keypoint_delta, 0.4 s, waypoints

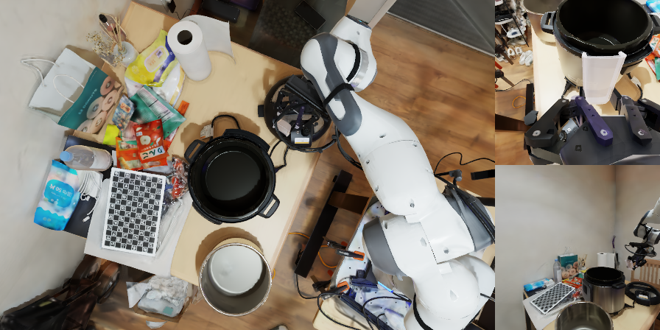R 118 993 157, -43 68 -60, -81 0 58, 44. Camera 1238, 0 100 4, 100 0 0

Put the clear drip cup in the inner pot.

R461389325526565605591566559
